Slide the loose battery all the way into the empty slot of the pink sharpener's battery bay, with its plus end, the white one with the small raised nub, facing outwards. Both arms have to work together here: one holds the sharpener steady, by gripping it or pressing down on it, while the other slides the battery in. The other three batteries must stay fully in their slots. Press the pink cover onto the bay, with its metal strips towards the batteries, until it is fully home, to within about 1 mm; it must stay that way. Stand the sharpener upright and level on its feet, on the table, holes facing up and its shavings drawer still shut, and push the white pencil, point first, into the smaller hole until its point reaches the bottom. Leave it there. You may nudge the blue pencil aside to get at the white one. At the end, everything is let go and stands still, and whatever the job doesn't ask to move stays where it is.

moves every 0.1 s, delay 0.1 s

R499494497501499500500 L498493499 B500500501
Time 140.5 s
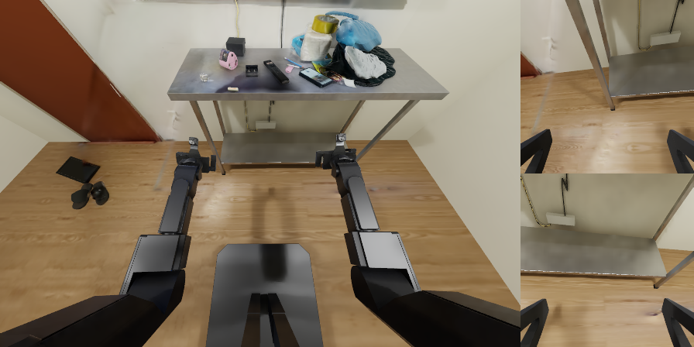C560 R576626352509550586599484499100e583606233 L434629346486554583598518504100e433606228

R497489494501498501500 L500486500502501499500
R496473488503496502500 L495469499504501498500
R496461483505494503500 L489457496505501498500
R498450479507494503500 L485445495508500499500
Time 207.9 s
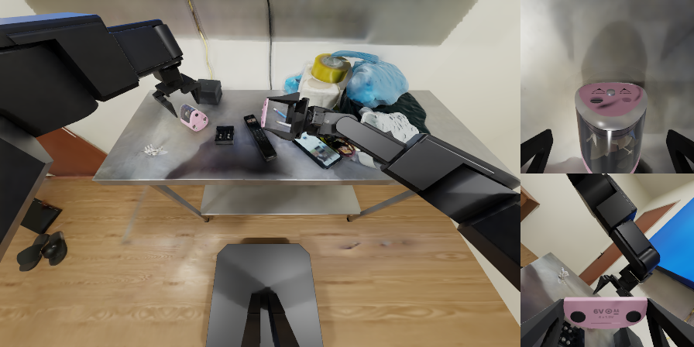C560 R503566334403475495515427567070e608565287 L431596373500600500561500579095e417523307

L499510501
L500507501
L501508501
L501511499
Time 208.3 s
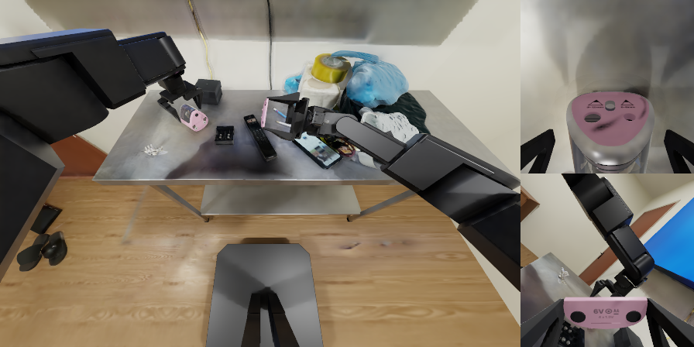C560 R503566334403475495515427567070e608565287 L431599374500600500561499579095e418527308

L501510498
L500507500
L501506501
L501507500
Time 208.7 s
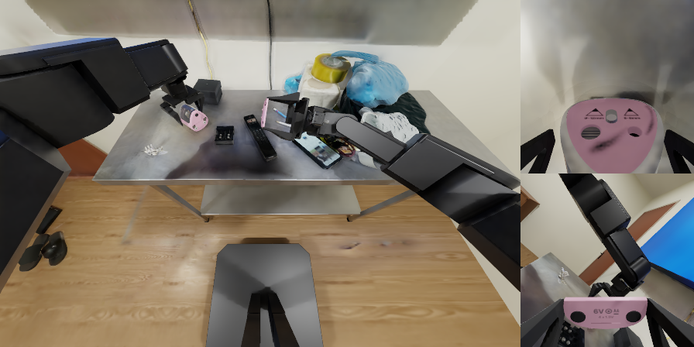C560 R503566334403475495515427567070e608565287 L431603374500600500561500579095e419529308

L501507499
L501504499499499500461
L501501500499499500461
L501499501500500500475
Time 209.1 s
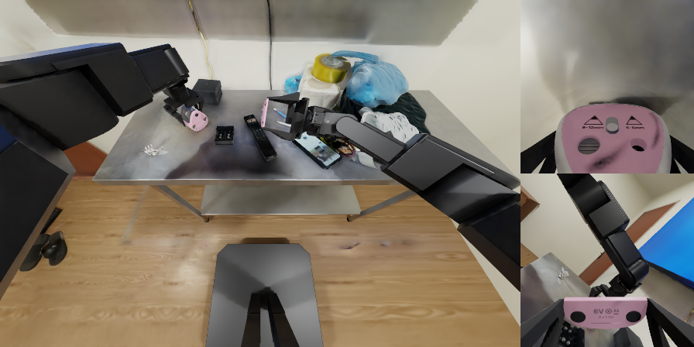C560 R503566334403475495515427567070e608565287 L431605374500600500560500580077e419530308

L501499500500500500479
L501499500500500500479
L501499500500501500479
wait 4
R498499500500502499500 L500495500499500498490
R496499500499503497500 L500491500498500497490
R491496496498506494500 L499483499497499495490
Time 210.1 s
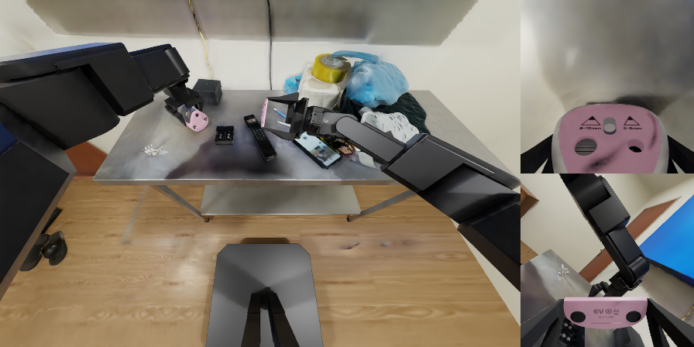C560 R502567335402479498515427567070e608565287 L432605373503600497561500579077e420529308

R487492495497509492500 L497474502496499494490
R485486490497509493500 L498467503499499491490
R486488491497511491500 L498467501501497490490
R485489490496512491500 L506474493503498485490
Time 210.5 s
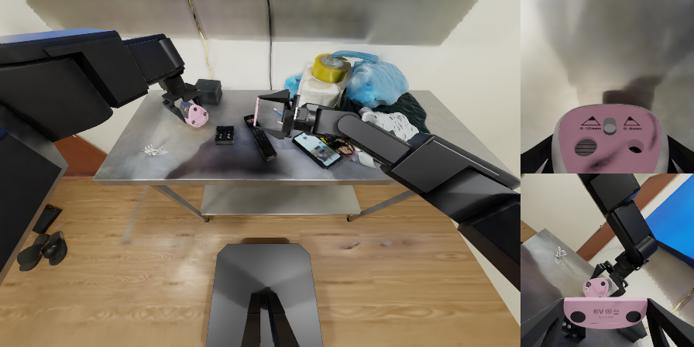C560 R496566336402495517515428568070e608565287 L436597371517598492561497579077e417526307

R484489488496511491500 L508479489505499484490
R482488488496510491500 L512482486506500482490
R479486488496510492500 L515487484506500482490
R478485487497510492500 L516489482505500482490e469534474
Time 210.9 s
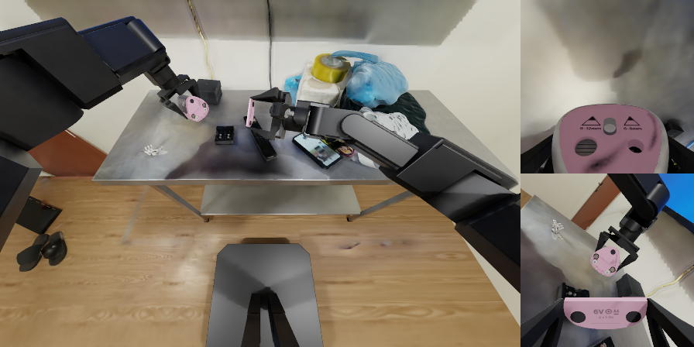C560 R491566335408515537517431570070e606566288 L441591367539592499556477580077e406529300

R478484487497509491500 L515485483505499482490e474538474
R478484488497509491500 L519483484506499480490
R476486488497510491500 L516483485507500482490
R476489487496509491500 L513481486507499482490
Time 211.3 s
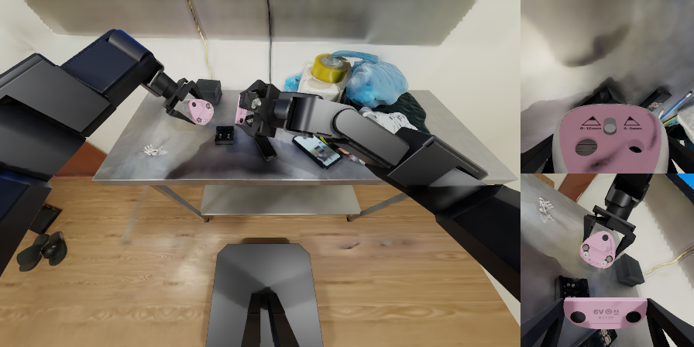C560 R485563335422531554520431570070e596567294 L449588360561579504547459578077e398544291

R476490486496509490500 L511482486507498483490e492542475
R478490489496510490500e458499519 L512482485507499483490e498546476
R476490488496509490500e455497518 L520484483506500480490
R477491491496509491500 L525483485507501482490
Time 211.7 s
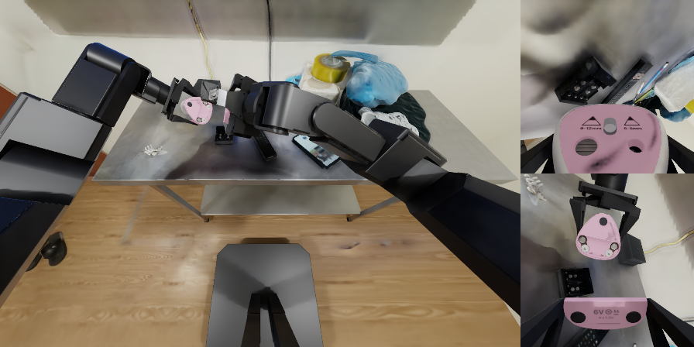C560 R478561332439547564522433571070e581566301 L454584354578562511533445577077e396558282

R478492495497509491500 L519481488507500484490
R480500503497508492500 L511484491505500489490e512529489
R482508510498505494500 L507489494504500493490e512522494
R491509511499504496500e490487508 L508490497503500494490
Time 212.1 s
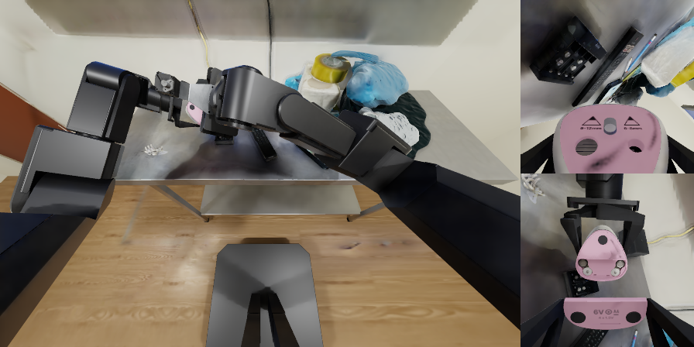C560 R469560331450555567522433571070e568564306 L459580351587548515522437574077e398569277

R496509511499503497500e498487507 L502493499503500499490
R496507510 L499494501
R497509510 L499494501
R498510508 L499495501
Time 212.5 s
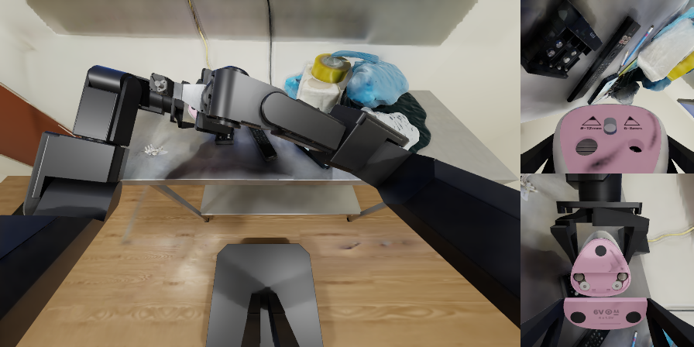C560 R468562334453556568523433571070e565561307 L460579350587547515522436573077e400571277

R496508506 L499495501
R497506505e500492504 L499495501
R497506505e500490504 L499497500
R498505506 L499497501
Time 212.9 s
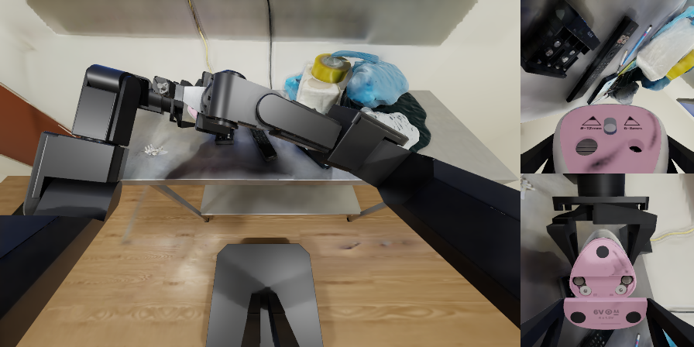C560 R466563336452555568523433570070e565561308 L460579350587546515522435573077e400572277

R499506506 L499498501
R500507504
R500505502
R500504501
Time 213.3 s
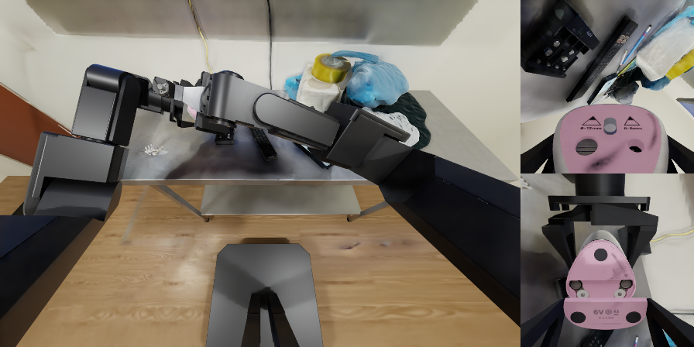C560 R466564337453556569523433570070e565559308 L460579350587546515522435573077e400571277

R500503501
R500503501
R500502501
hold
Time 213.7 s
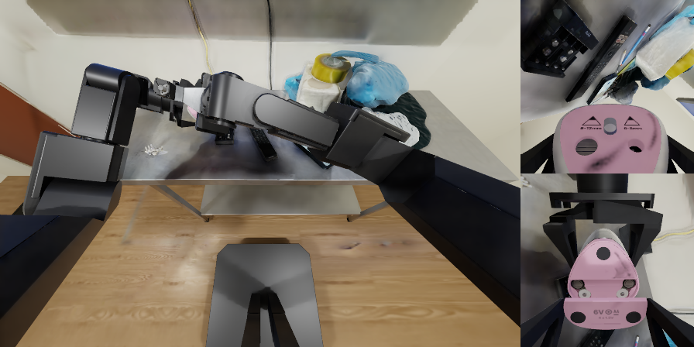C560 R466565337454556568522433571070e565559308 L460578351587546516522435572077e400571277

hold
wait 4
R499502502500499501500
R498504503
R500506504499499500500
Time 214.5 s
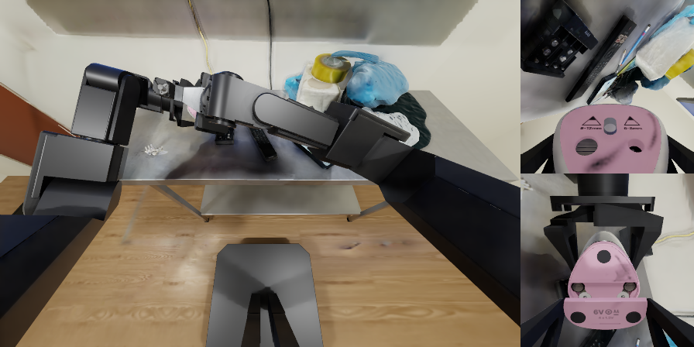C560 R465565338452556568522433571070e565559308 L460578351587546516522435572077e400571277

R499506504499499501500
R498506504499499501500
R499506504
R501504503
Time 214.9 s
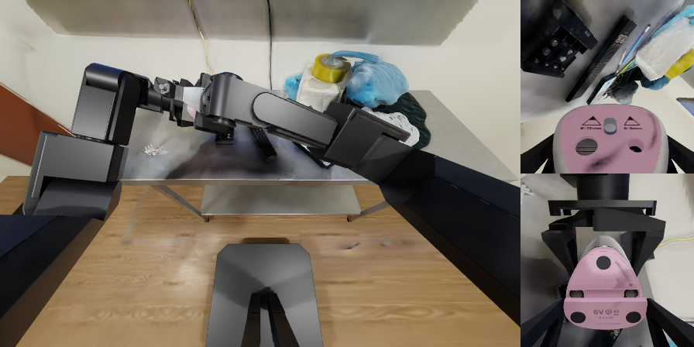C560 R464566339450555567522434572070e565559308 L460578351587546516522435572077e400571277

R501503500e503497501
R501502499
hold
R502499501
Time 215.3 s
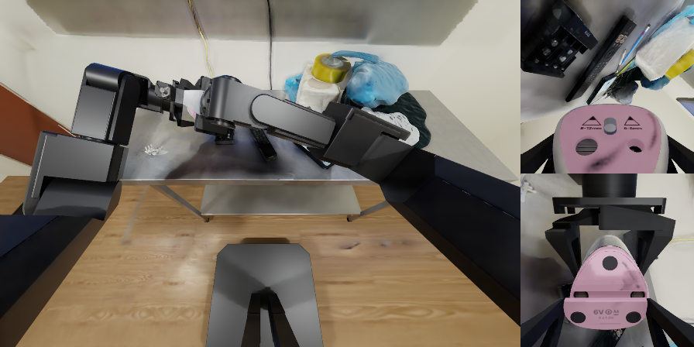C560 R463567339450556566521434572070e565559309 L460578351587546516522435572077e400571277

R502499501
R502499501
R502499501
hold
hold
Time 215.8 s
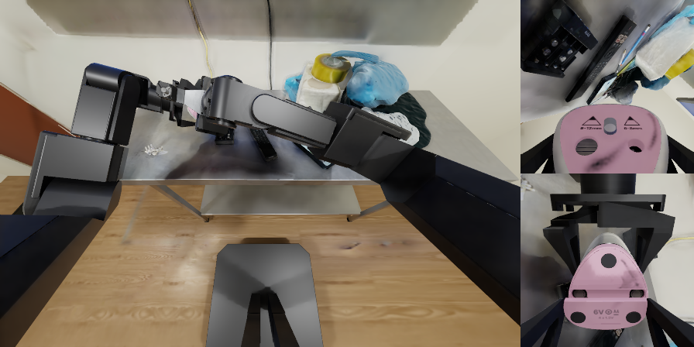C560 R464568339450556566522434572070e565558309 L460578351587546516522435572077e400571277

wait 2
R498498502
R497497504501499500500
R496499504
R497504505
